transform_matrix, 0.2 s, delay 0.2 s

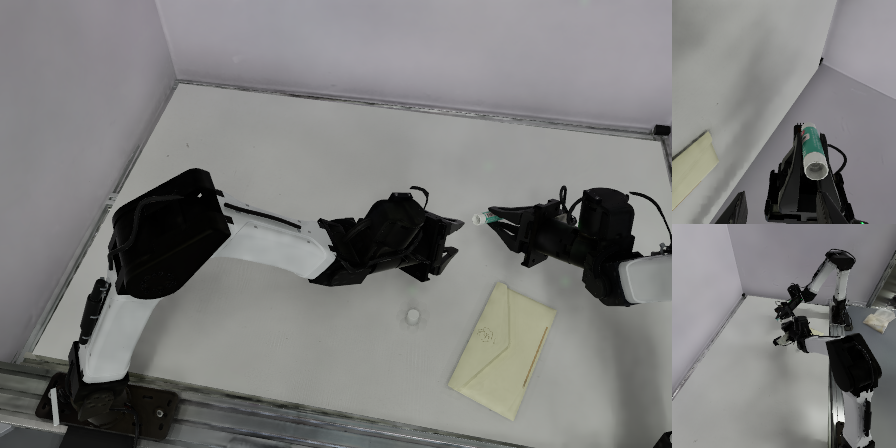R 381 -160 124, 53 77 -35, 53 2 85, 18. L 326 -90 130, 58 -69 -42, 55 -5 84, 43. Camera -215 9 863, 59 10 -80, 16 -99 0
right matrix: -0.661 0.526 0.535 0.381 0.637 0.017 0.771 -0.160 0.396 0.850 -0.347 0.124; gripper: 0.018
left matrix: 0.602 0.546 0.582 0.326 0.718 -0.051 -0.695 -0.090 -0.350 0.836 -0.423 0.130; gripper: 0.043

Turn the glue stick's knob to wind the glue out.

right matrix: -0.663 0.521 0.537 0.381 0.638 0.018 0.770 -0.160 0.391 0.853 -0.344 0.126; gripper: 0.000
left matrix: 0.615 0.507 0.604 0.331 0.694 0.014 -0.719 -0.097 -0.373 0.862 -0.343 0.150; gripper: 0.044
